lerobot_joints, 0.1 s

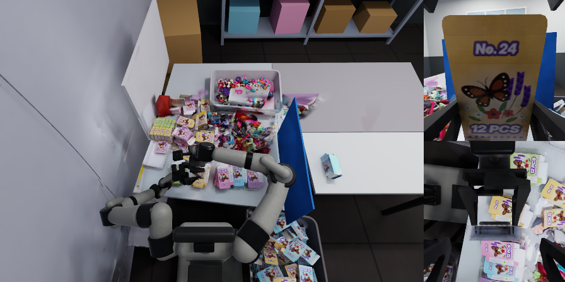R joints -91 32 -66 -116 42 63 -54, 352 67 332, -1 25 -97, 99 13 2, 89. L joints -30 62 -70 -102 63 -54 -54, 353 56 236, 11 -95 31, -99 -12 -3, 64. Camera -86 -30 1300, 50 1 -86, 1 -100 -1
{"right_j1.pos": -91.1, "right_j2.pos": 31.9, "right_j3.pos": -65.7, "right_j4.pos": -116.4, "right_j5.pos": 41.7, "right_j6.pos": 63.5, "right_j7.pos": -53.6, "right_grip.pos": 99, "left_j1.pos": -29.7, "left_j2.pos": 62.0, "left_j3.pos": -69.6, "left_j4.pos": -101.7, "left_j5.pos": 62.8, "left_j6.pos": -54.3, "left_j7.pos": -54.1, "left_grip.pos": 71}

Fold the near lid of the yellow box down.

{"right_j1.pos": -92.1, "right_j2.pos": 34.8, "right_j3.pos": -68.3, "right_j4.pos": -118.4, "right_j5.pos": 41.9, "right_j6.pos": 66.2, "right_j7.pos": -52.8, "right_grip.pos": 100, "left_j1.pos": -33.6, "left_j2.pos": 63.4, "left_j3.pos": -69.7, "left_j4.pos": -105.4, "left_j5.pos": 54.9, "left_j6.pos": -43.6, "left_j7.pos": -48.8, "left_grip.pos": 59}
